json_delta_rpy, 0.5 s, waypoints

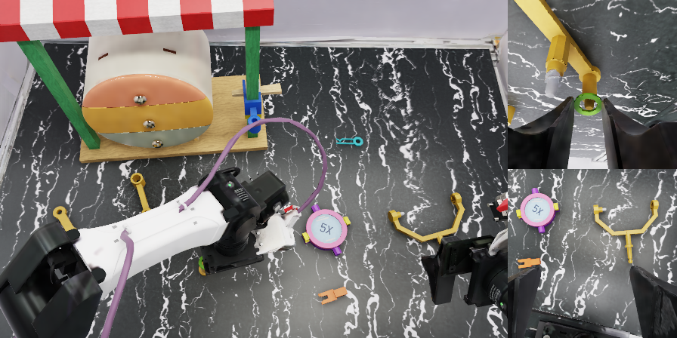R 175 -278 236, 80 17 -57, 21 -98 0, 89. L 203 90 58, 0 3 -100, -96 -29 -1, 27. Camera -7 10 853, 44 1 -90, 3 -100 0

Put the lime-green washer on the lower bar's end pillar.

{"right": {"position": {"x": 0.1, "y": 0.0, "z": -0.1}, "rotation": {"roll": -0.1, "pitch": 0.0, "yaw": 0.1}}, "left": {"position": {"x": -2.5, "y": 6.0, "z": -10.2}, "rotation": {"roll": -0.1, "pitch": 0.9, "yaw": 0.0}, "grip": 0.00}}
